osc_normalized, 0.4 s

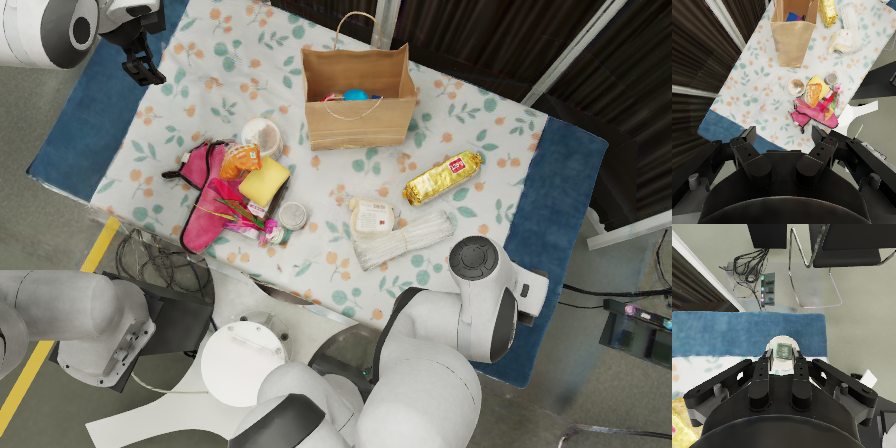R 328 -472 143, 2 -40 -91, -100 -5 -1, 28. L 451 254 355, 9 -15 -98, -85 -53 1, 85. Camera 149 -208 1248, 17 8 -98, 40 -92 -1

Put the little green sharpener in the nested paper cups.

[-0.004, 0.003, -0.090, 0.004, 0.000, 0.002, -0.03, 0.000, 0.000, 0.000, 0.000, 0.000, 0.000, -0.99]
